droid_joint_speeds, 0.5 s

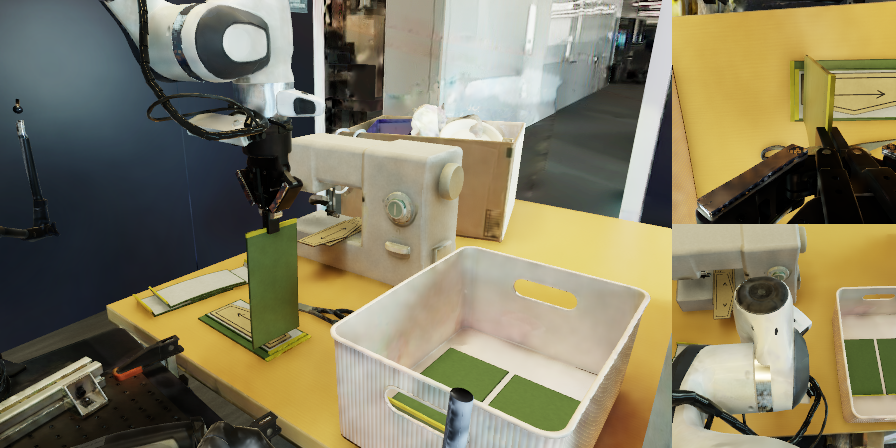R joints -32 2 39 -136 -3 137 5, 496 64 225, 0 -1 -100, -8 100 -1, 3. Camera 73 -566 493, 63 70 -33, 75 -66 0

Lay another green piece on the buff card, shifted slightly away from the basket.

[0.01, 0.00, -0.01, 0.00, 0.00, 0.00, 0.00, 1.00]
